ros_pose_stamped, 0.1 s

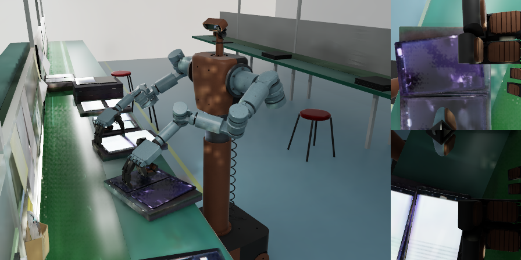R 514 -220 142, -44 8 -90, -86 27 44, 111, tips -77 -53 120, -109 -178 111, -84 -190 108, -14 -82 62, 5 -92 52. L 562 230 142, -41 -17 -89, 78 44 -44, 111, tips -79 59 117, -102 181 109, -79 196 103, -12 83 62, 8 92 54. Base. Camera 1162 1553 858, -51 -79 -34, -84 55 0
right_pose: {position: {x: 0.5138, y: -0.2197, z: 0.1418}, orientation: {x: 0.581, y: -0.781, z: -0.167, w: 0.157}}
right_gripper: {position: 0.1108}
right_thumb: {thumb_x: -0.0765, thumb_y: -0.0531, thumb_z: 0.1204}
right_index: {index_x: -0.1086, index_y: -0.1778, index_z: 0.1114}
right_middle: {middle_x: -0.0841, middle_y: -0.1900, middle_z: 0.1075}
right_ring: {ring_x: -0.0142, ring_y: -0.0818, ring_z: 0.0620}
right_little: {little_x: 0.0055, little_y: -0.0918, little_z: 0.0525}
left_pose: {position: {x: 0.5621, y: 0.2298, z: 0.1421}, orientation: {x: -0.494, y: -0.838, z: 0.183, w: 0.140}}
left_gripper: {position: 0.1107}
left_thumb: {thumb_x: -0.0787, thumb_y: 0.0589, thumb_z: 0.1171}
left_index: {index_x: -0.1018, index_y: 0.1807, index_z: 0.1085}
left_middle: {middle_x: -0.0789, middle_y: 0.1963, middle_z: 0.1033}
left_ring: {ring_x: -0.0121, ring_y: 0.0829, ring_z: 0.0619}
left_little: {little_x: 0.0084, little_y: 0.0921, little_z: 0.0539}
base: {forward: 0.0000, left: 0.0000, turn_left: 0.000}

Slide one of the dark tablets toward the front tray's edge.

right_pose: {position: {x: 0.5137, y: -0.2196, z: 0.1417}, orientation: {x: 0.582, y: -0.781, z: -0.167, w: 0.157}}
right_gripper: {position: 0.1132}
right_thumb: {thumb_x: -0.0764, thumb_y: -0.0532, thumb_z: 0.1204}
right_index: {index_x: -0.1081, index_y: -0.1769, index_z: 0.1118}
right_ring: {ring_x: -0.0142, ring_y: -0.0816, ring_z: 0.0616}
right_little: {little_x: 0.0055, little_y: -0.0919, little_z: 0.0528}
left_pose: {position: {x: 0.5621, y: 0.2299, z: 0.1421}, orientation: {x: -0.495, y: -0.838, z: 0.182, w: 0.139}}
left_gripper: {position: 0.1131}
left_thumb: {thumb_x: -0.0783, thumb_y: 0.0590, thumb_z: 0.1170}
left_index: {index_x: -0.1015, index_y: 0.1800, index_z: 0.1088}
left_middle: {middle_x: -0.0786, middle_y: 0.1955, middle_z: 0.1037}
left_ring: {ring_x: -0.0121, ring_y: 0.0825, ring_z: 0.0610}
left_little: {little_x: 0.0083, little_y: 0.0920, little_z: 0.0537}
base: {forward: -0.0018, left: -0.0061, turn_left: -0.019}
